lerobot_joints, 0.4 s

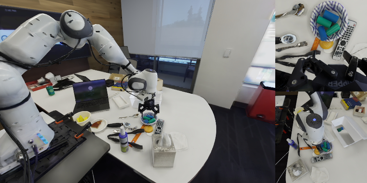R joints -6 52 -29 -103 39 143 96, 516 -357 126, -1 1 -100, 41 -91 -1, 86. Camera -55 -627 654, 75 47 -46, 52 -85 -2
{"j1.pos": -6.1, "j2.pos": 51.6, "j3.pos": -29.3, "j4.pos": -102.8, "j5.pos": 39.0, "j6.pos": 142.9, "j7.pos": 95.9, "grip.pos": 97}

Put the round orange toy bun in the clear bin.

{"j1.pos": -7.2, "j2.pos": 51.4, "j3.pos": -28.8, "j4.pos": -103.5, "j5.pos": 39.4, "j6.pos": 144.2, "j7.pos": 93.1, "grip.pos": 98}
